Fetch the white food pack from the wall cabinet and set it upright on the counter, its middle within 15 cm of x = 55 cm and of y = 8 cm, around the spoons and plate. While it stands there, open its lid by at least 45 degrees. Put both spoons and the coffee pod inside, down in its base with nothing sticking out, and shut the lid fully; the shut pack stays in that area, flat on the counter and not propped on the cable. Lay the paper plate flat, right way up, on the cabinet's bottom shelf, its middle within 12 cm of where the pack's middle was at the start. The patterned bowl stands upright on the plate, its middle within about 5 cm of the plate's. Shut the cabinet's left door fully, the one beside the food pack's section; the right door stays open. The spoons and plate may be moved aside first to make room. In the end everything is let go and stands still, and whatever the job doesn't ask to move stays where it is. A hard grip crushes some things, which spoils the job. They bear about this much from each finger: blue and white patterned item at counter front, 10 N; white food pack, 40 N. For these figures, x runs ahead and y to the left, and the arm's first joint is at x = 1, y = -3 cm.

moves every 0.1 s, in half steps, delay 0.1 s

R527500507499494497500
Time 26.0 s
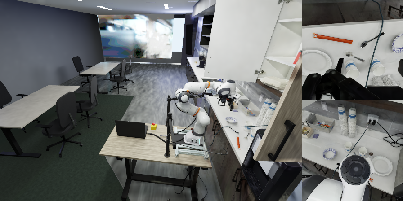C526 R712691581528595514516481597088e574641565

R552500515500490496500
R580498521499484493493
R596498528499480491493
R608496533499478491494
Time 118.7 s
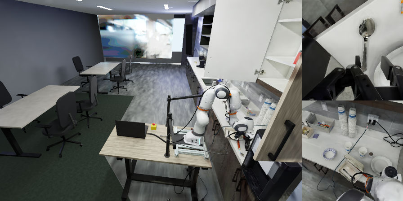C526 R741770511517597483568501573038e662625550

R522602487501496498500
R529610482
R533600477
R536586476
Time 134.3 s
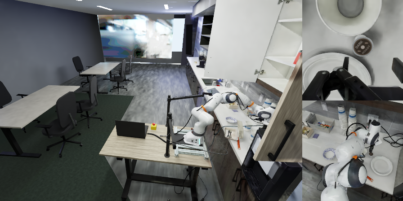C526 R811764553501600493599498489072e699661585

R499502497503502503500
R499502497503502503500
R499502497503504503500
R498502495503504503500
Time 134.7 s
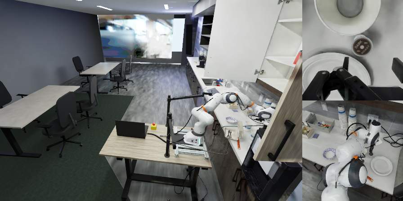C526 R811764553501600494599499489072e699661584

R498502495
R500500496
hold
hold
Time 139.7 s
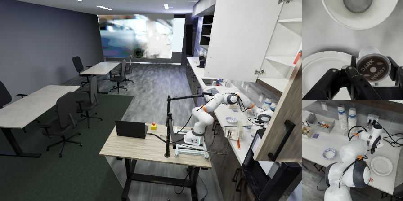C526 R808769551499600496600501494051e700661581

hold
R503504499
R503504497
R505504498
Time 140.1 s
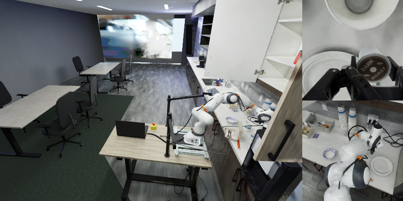C526 R807768551499600496600501493051e699659582

R505504498
R505504498
R505502498
R505502498
R505502498
R487486506498494499490
R471468512498488499490
R443438524498478499490
R417410535501470498490
R397392541503466497490
R383384545505464498490
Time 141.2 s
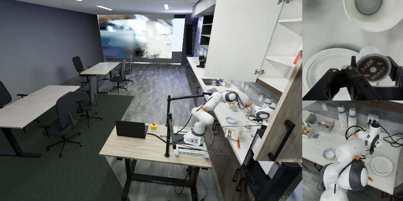C526 R801760554498600492600502503051e692651584

R376386545505462498490
R374392546507462499490
R374396546508462497490
R375400547508462497490
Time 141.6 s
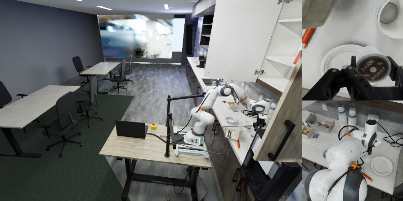C526 R787743560499599490598503519051e676635582

R378408552508460497490
R378414556509462495490
R385434561509466495490
R390448564510468496490
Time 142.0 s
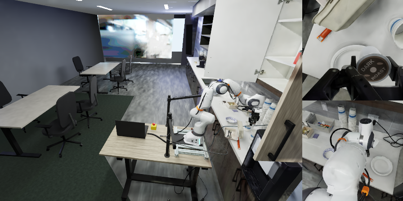C526 R772730566501599487593503537051e659624571

R407464555510474496490
R410476557508474497490
R411484561506472496490
R419490558503474497490
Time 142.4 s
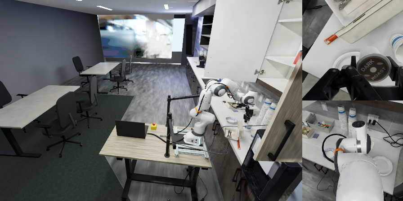C526 R760726573505599488587502550051e647619558

R419498562503474497490e437498436
R418504564502474494490
R426508556500476494490
R431520554499474493490
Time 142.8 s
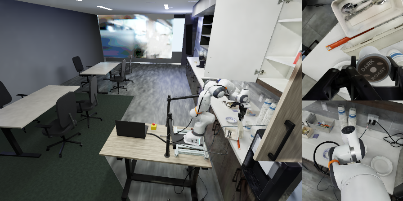C526 R749726583507599487579502562051e640619551

R437532554499472491490
R454528540501478492490
R464542537503478493490
R472552536500478494490
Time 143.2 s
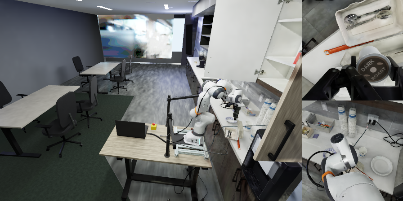C526 R742730590511598485571502570051e637619548

R487570533500476494490
R498586532500476494490
R507572520500482496490
R520578510499482497490
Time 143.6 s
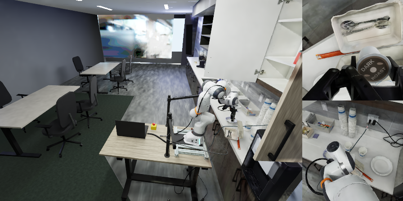C526 R739741595516598487563500578051e639619551

R531582504499482497490
R534576501499484497490
R536586502497484497490
R537586504497484497490
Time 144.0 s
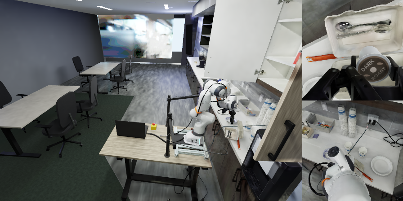C526 R742751596519597486558500582051e646619560

R535582503499484497490
R530562501500488500490
R529550499500490500490
R530540499499492497490
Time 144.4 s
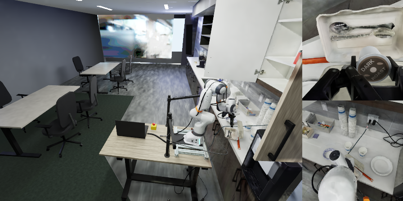C526 R744762597520597487553501585051e652621570

R532534500499492497490
R532530500499492497490
R530528499501494498490
R528524500501494498490
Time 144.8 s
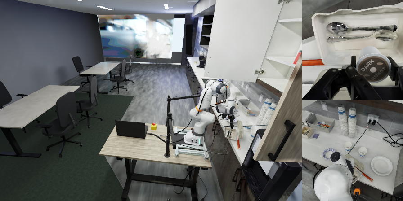C526 R746766597521597487551501586051e655623576

R528522500501494498490
R526520500501494498490
R527520498501494498490
R525516497
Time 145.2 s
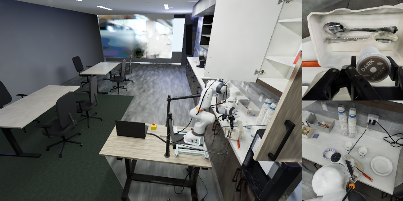C526 R747769597521597487549501587051e658624579

R523510496
R523504496
R520500497
R520500497
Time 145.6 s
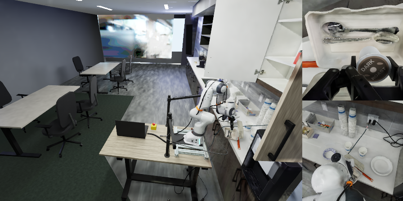C526 R747770597521597487548502588051e659625581

R519500497
R517500496
R512502498
R504502500
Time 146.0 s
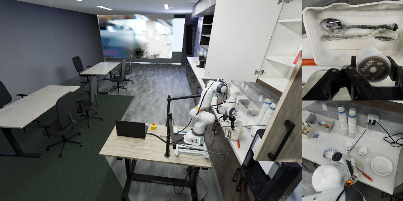C526 R750770597522597488548500588051e659626581

hold
hold
hold
hold
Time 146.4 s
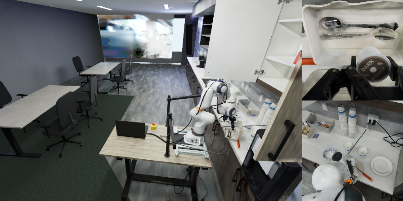C526 R750771597522597488547501588051e660626582

hold
R503512499
R504526495
R511550489
R515572484
R518576483
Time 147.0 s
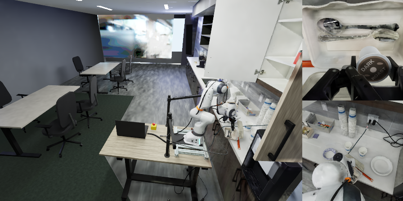C526 R750774597522597489548499588051e662628583

R519576484
R519560490
R517546494
R514526497
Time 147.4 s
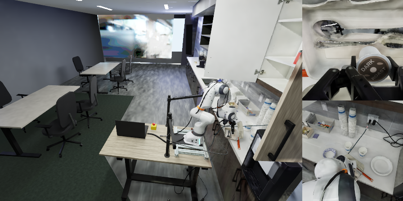C526 R752785594522597488548500588051e670633589

R511512500
R506504500498500499517
R504500501500500500517
R502498501500500500517
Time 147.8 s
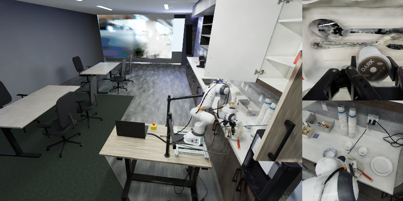C526 R753787594522597487548501588056e672635590

R502498501500500500512
R500500500
hold
hold
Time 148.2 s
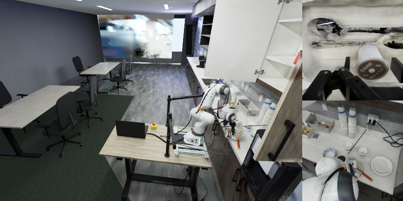C526 R754787594522597487548500588068e671635590

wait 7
R495484502
R491468505
R483436510
R473406513
R461378517
R448364518
R437356518
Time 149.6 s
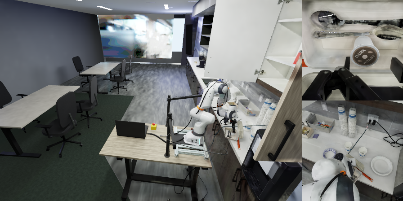C526 R754774597523596486546502589068e663629584

R431354517504504501500
R440394510506504502500
R451436504506504502500
R460472497506504502500
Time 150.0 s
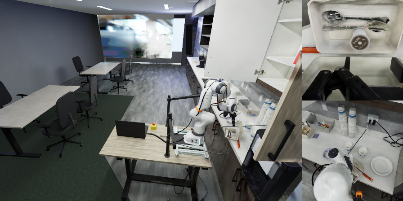C526 R749756600523596487546501589068e652621572

R470496494
R476502495
R482502497
R486498498
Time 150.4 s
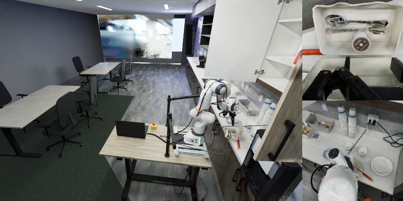C526 R747756599522597487547501589068e650620567

R490494498
R494494498
R498494499
hold
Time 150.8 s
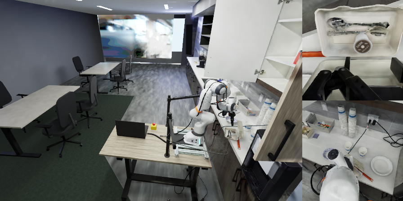C526 R745755599522597488547500588068e649620566

hold
hold
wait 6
R512476498498500499493
R521450496498500499493
